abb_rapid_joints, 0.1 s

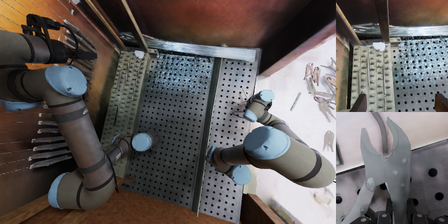R joints 72 -69 128 -153 -96 -277, 472 -363 110, -1 -14 -99, -98 19 -2, 21. L joints 109 -107 78 -87 -97 16, 370 546 718, 48 0 -88, 2 -100 1, 87. Camera 186 61 1165, 7 17 -98, 27 -95 -14
T_ROB_R: MoveAbsJ [72.0,-68.8,128.5,-152.7,-96.4,-277.4], vmax, fine, tool0;
T_ROB_R: g_MoveTo 20.9;
T_ROB_L: MoveAbsJ [109.0,-107.3,78.1,-87.1,-97.5,15.7], vmax, fine, tool0;
T_ROB_L: g_MoveTo 87.4;

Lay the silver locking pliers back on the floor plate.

T_ROB_R: MoveAbsJ [72.0,-70.9,128.2,-150.5,-96.4,-277.4], vmax, fine, tool0;
T_ROB_R: g_MoveTo 0.0;
